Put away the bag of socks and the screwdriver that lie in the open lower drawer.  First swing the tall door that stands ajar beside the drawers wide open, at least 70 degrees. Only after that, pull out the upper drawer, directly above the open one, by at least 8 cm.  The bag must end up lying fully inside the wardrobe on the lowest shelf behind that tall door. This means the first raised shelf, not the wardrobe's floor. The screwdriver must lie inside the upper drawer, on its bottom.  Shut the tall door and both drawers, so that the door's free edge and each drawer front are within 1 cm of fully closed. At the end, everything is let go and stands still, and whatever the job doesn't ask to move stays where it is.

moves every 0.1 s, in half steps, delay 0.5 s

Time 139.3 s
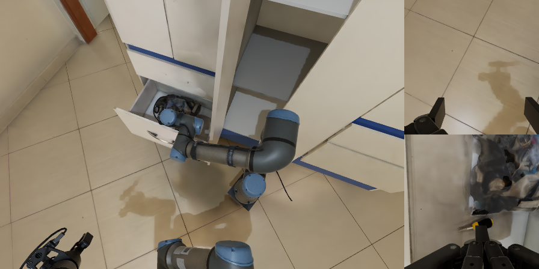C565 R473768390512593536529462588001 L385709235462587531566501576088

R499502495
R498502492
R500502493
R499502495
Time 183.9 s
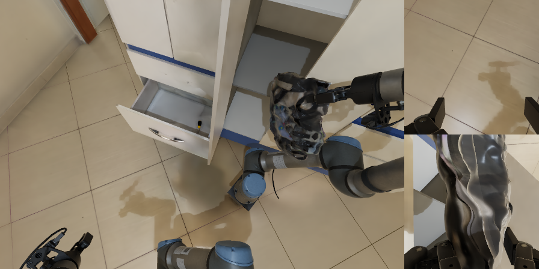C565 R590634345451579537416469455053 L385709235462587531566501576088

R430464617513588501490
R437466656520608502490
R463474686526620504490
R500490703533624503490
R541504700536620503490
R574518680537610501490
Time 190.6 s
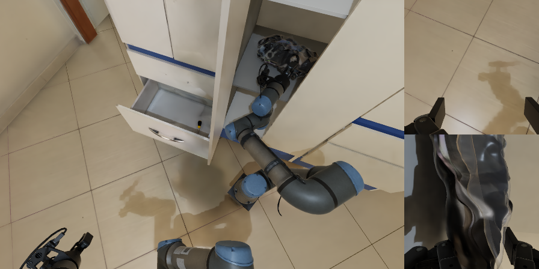C565 R612683423563509577502400510053 L385709235462587531566501576088

R500508500492500509515
R500506500495500509500
R500506500493500508500
R500506500493500508500
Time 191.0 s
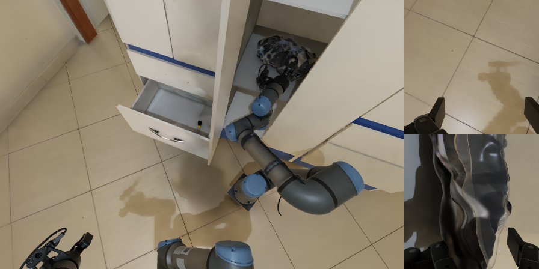C565 R612684423563511577503401511073 L385709235462587531566501576088

R498504499493502508500
R497506501494502506500
R500504500494500506500
R500504500496500507500
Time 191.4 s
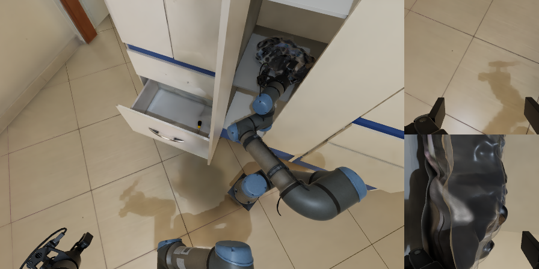C565 R612686423562518577509402516088 L385709235462587531566501576088

R500504500496500507500
R497504498496500507500
R498506499494500506500
R498504499493500508500
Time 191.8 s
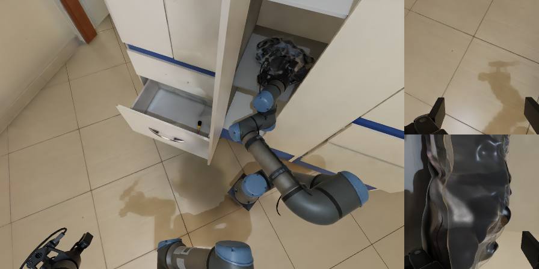C565 R611687423562523575513403520088 L385709235462587531566501576088

R498506499493500508500
R498502499494500506500
hold
hold
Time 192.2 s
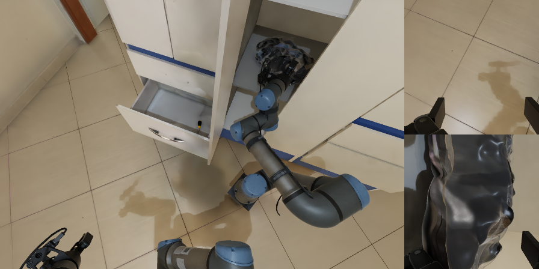C565 R611688423560528575517404522088 L385709235462587531566501576088

hold
hold
R492504490
R485506482498500503500
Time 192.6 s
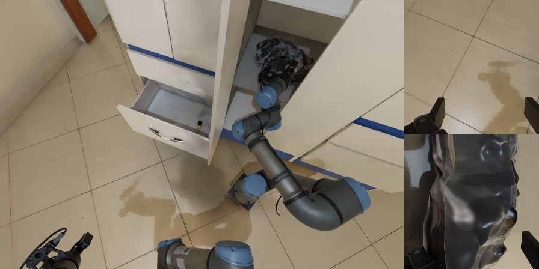C565 R611689422560533573521406526088 L385709235462587531566501576088

R487506483
R487502483
R484500481
R479500473
R485502479
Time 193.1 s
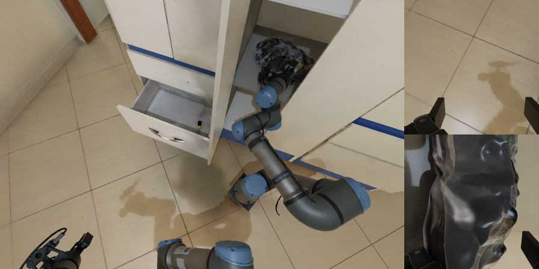C565 R610689421559533573521406526088 L385709235462587531566501576088

R485502482
R487502483
R486500480
R488500481
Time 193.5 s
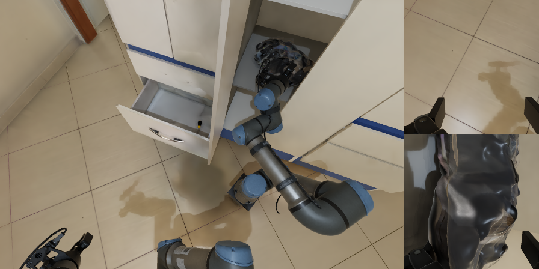C565 R607689418559534573522406526088 L385709235462587531566501576088

R487500483
R488502486
R492500490
R493500491
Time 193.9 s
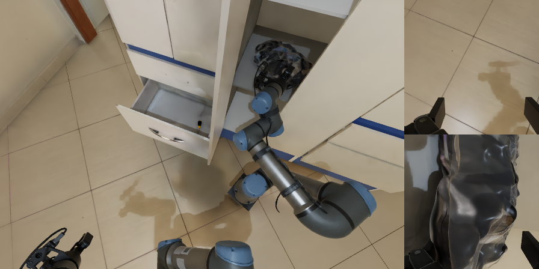C565 R605690414559534573522406526088 L385709235462587531566501576088

R493500491
R492498490
R493498491
R493498491
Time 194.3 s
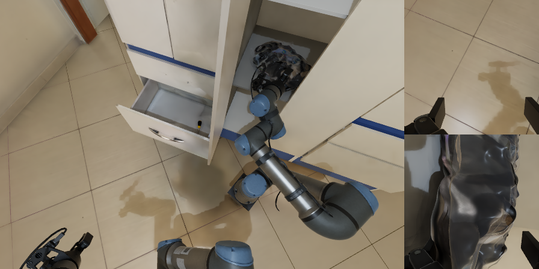C565 R603690412559534573522406526088 L385709235462587531566501576088

R495498492
R495498492
R497498493
R495498492
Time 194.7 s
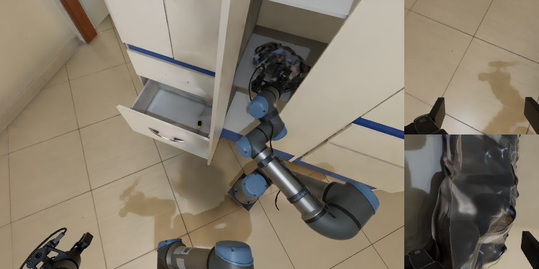C565 R601690410559534573522406527088 L385709235462587531566501576088

R496498495
R496498495
R498500496
R496498495
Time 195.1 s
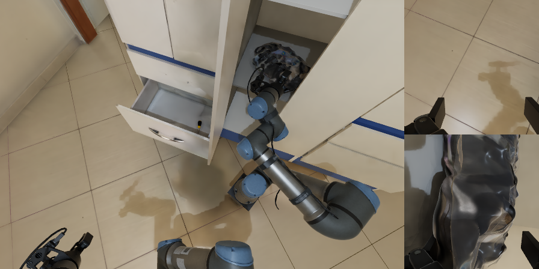C565 R600690409559534573522406527088 L385709235462587531566501576088

R496498495
R496498495
R498498496
R498498496
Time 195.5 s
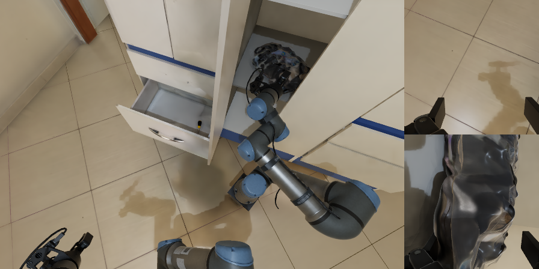C565 R600690408559534573522406527088 L385709235462587531566501576088

R498498496
R496498495
R498498496
hold
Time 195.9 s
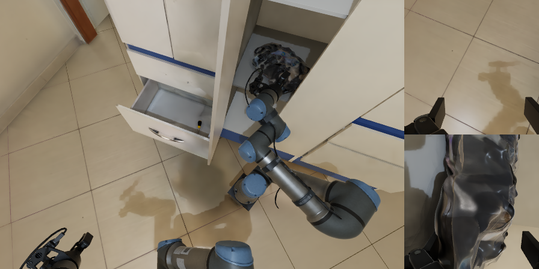C565 R599690407559535573522406527088 L385709235462587531566501576088

hold
hold
hold
R496504495501500498500
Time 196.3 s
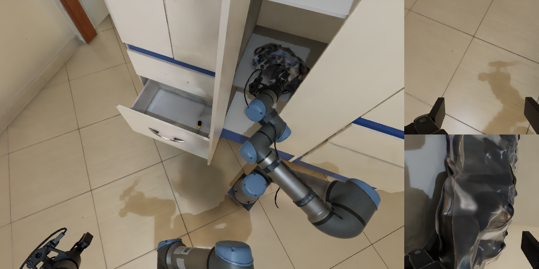C565 R598690406559535573522406527088 L385709235462587531566501576088

R492508490502500497500
R485506482506500494500
R482504475506500494500
R483500478507500497500
R483500478504500498500
R483500478
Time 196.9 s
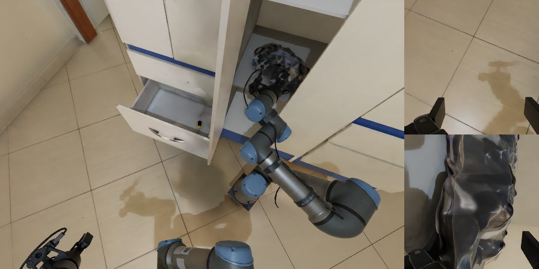C565 R598690406559534573521406526088 L385709235462587531566501576088

R480498474504502498500
R485500479
R485504482
R487504483
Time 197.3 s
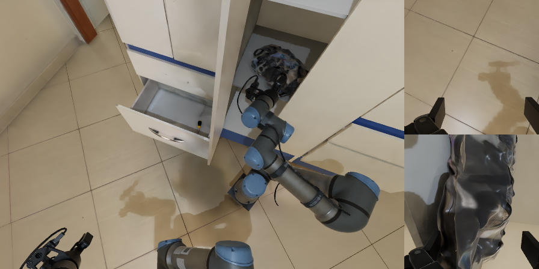C565 R595691402560529574518404523088 L385709235462587531566501576088

R487504483
R486504485
R488506486
R489504487
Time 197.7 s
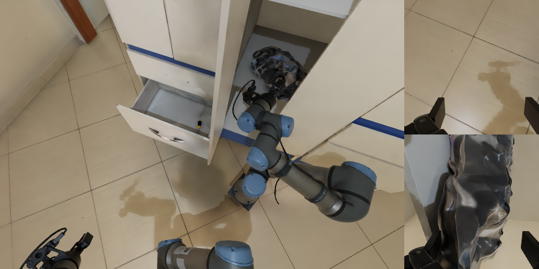C565 R592691398561527574518404521088 L385709235462587531566501576088

R493502489
R493500491
R493500491499502502500
R493500491
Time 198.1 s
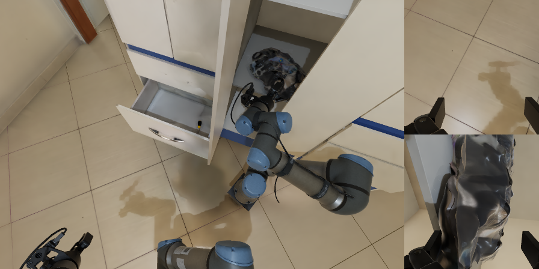C565 R590691395561527574518404521088 L385709235462587531566501576088

R493502491
R494502494
R494500494497500501500
R494500494
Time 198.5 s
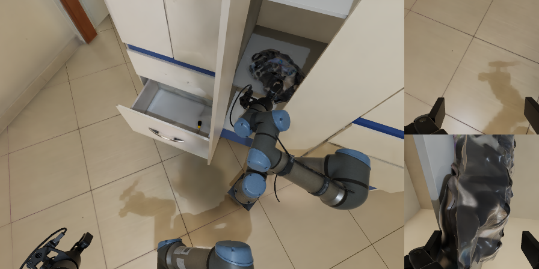C565 R589692393561528574518404521088 L385709235462587531566501576088

R494500494
R496500495
R496500495
R496500495
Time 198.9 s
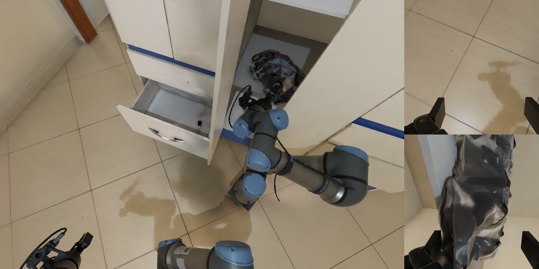C565 R588692392561528574519404521088 L385709235462587531566501576088

R496502495
R496500495497500501500
R496500495
R496500495
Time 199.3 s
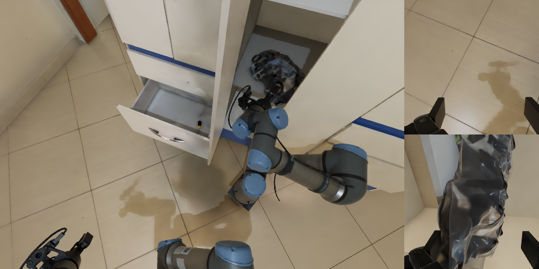C565 R587691391561529573519404522088 L385709235462587531566501576088

R498500496
R499500495
R498500496
hold
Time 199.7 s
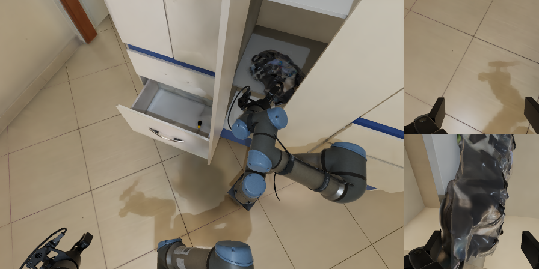C565 R586691390561530573519405523088 L385709235462587531566501576088

hold
hold
hold
R497512498
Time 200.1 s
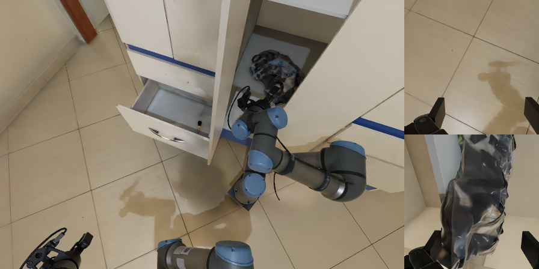C565 R586691389561530573519405523088 L385709235462587531566501576088

R492522498499498502500
R494522499
R490512494499496502500
R486506492497496501500
R481508489497494501500
R485506491
R485504491499496502500
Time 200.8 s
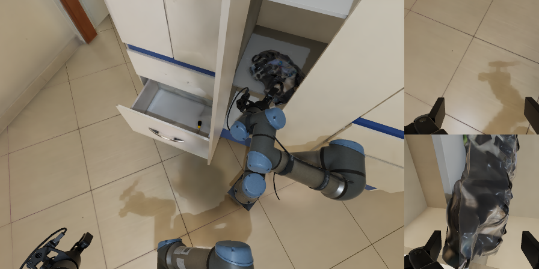C565 R585694389560531574520405524088 L385709235462587531566501576088

R486500492
R488498493499496502500
R491498492499496502500
R490500494
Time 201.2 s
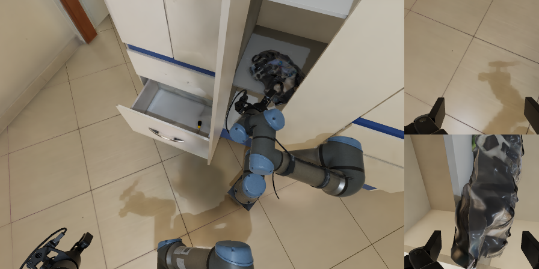C565 R582695387558532575520405526088 L385709235462587531566501576088

R490498494497496501500
R491498495
R495498497
R498500496
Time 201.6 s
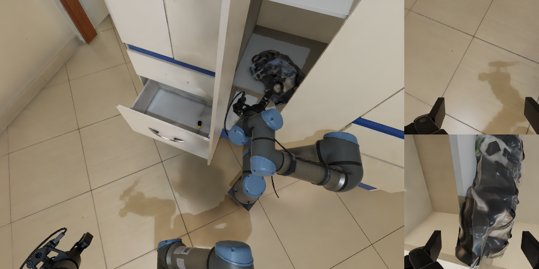C565 R580695386556533576520406527088 L385709235462587531566501576088

R497498498
R493498496500498500500
R495496497
R495498497
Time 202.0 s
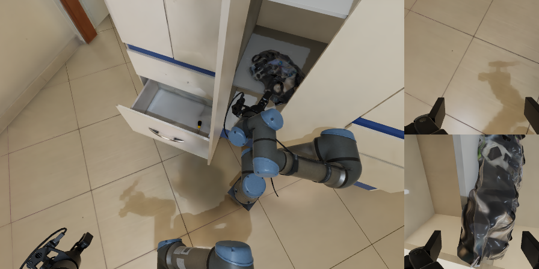C565 R578695385555534576520406528088 L385709235462587531566501576088

R498498496499498502500
R497498498
R497498498
R497498498
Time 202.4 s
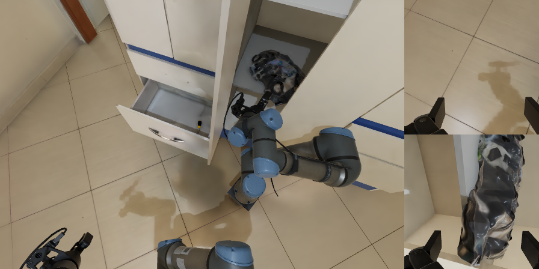C565 R577695385554534577519406528088 L385709235462587531566501576088

R495498497500498500500
R495498497
R497498498
R498498496499498502500
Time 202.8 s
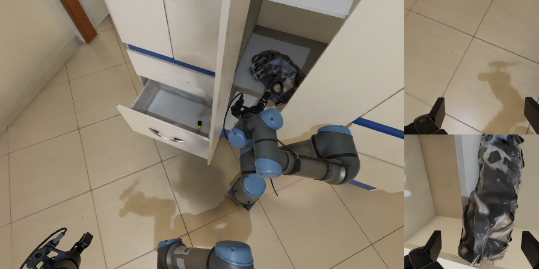C565 R576694384553535577520406529088 L385709235462587531566501576088

R498498496
hold
hold
hold
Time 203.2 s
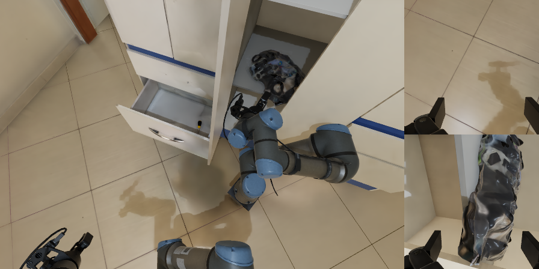C565 R575694384552535578520406529088 L385709235462587531566501576088

hold
R500500500498500499460
R500500500498500499460
R500500500500500500460
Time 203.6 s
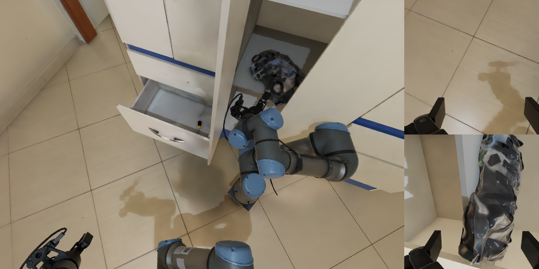C565 R575694383551536578520407530088 L385709235462587531566501576088

R499498502500500500460
R499500502500500500460
R500500500500500500460
R498500499500500500471
R501500498500500500486
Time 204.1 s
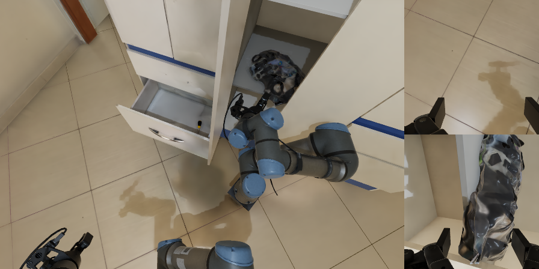C565 R575694383551536578520407530056 L385709235462587531566501576088

hold
hold
hold
hold
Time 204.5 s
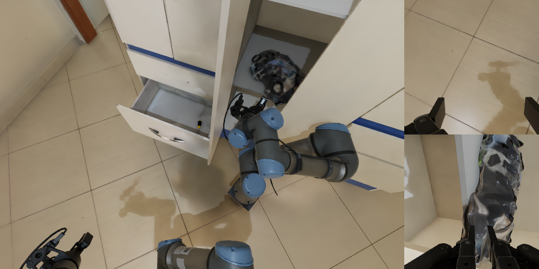C565 R575693383551536578520407530004 L385709235462587531566501576088

hold
hold
hold
hold
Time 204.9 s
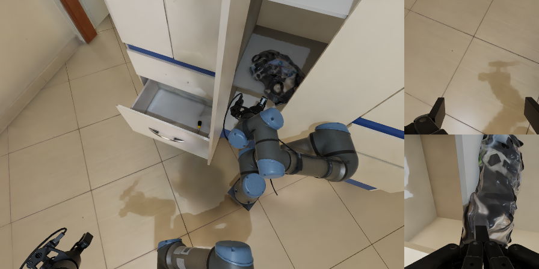C565 R575693383551536578520407530001 L385709235462587531566501576088

R506492506
R513484510497504501500
R517478515
R518486517
R520494521499502502500
R523498523
R525498524497502501500
R523500523
R518500517497502501500
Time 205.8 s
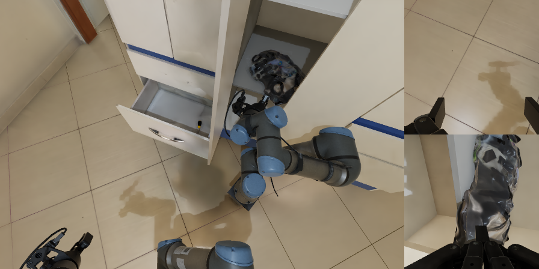C565 R578691385553537576521407531001 L385709235462587531566501576088

R515500518
R515500521
R519502527
R520502528499502502500
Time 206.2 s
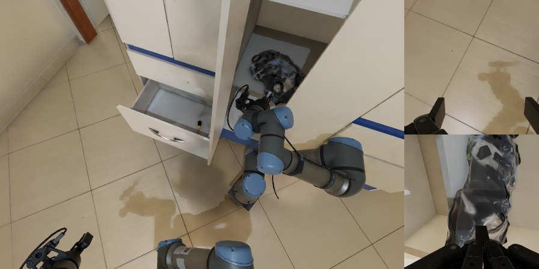C565 R582690389553539575522408532001 L385709235462587531566501576088

R520500528
R521500527
R518500529
R516502528
